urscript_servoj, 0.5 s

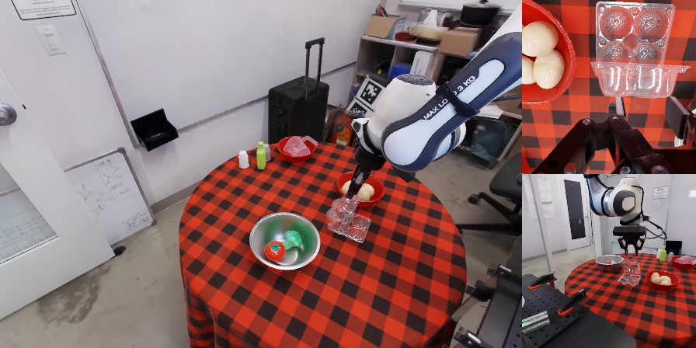R joints -26 27 15 -131 -6 168 -25, 565 -84 160, 20 6 -98, -28 96 0, 44. Camera 305 489 699, 58 -52 -63, -68 -73 -4
servoj([-0.4620, 0.4627, 0.2581, -2.2921, -0.1083, 2.9291, -0.4293])
rq_move(128)

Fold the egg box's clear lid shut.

servoj([-0.3713, 0.5027, 0.1963, -2.1746, -0.1368, 2.7969, -0.3517])
rq_move(127)
